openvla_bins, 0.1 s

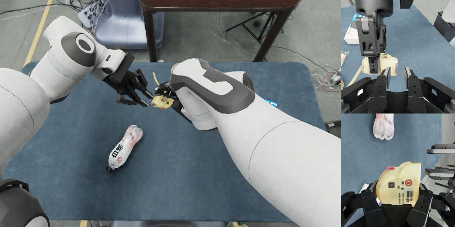R -22 -53 759, -65 4 76, -66 -53 -53, 61. L -83 -49 709, 65 53 54, -39 85 -37, 25. Camera 868, -1 -40 -92

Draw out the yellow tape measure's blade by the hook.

128 128 128 128 128 128 61 129 131 129 128 129 126 77
